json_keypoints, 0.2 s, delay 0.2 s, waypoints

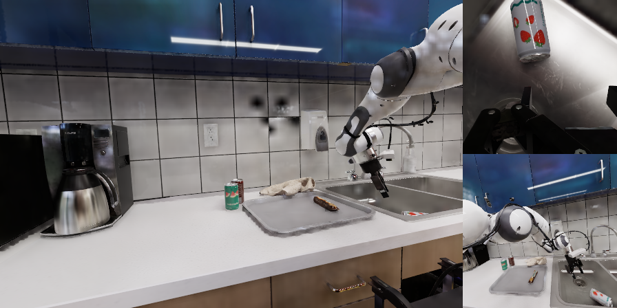R 581 -431 9, -31 -29 -91, -61 79 -4, 79. Camera -58 426 282, 97 -23 -7, -23 -97 -4
{"arm": {"points": [618.6, -396.5, 117.9, 611.1, -470.3, 11.3, 550.8, -391.3, 7.2]}}

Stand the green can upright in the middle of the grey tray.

{"arm": {"points": [616.1, -315.5, 151.0, 606.5, -389.6, 44.9, 546.9, -310.4, 41.3]}}
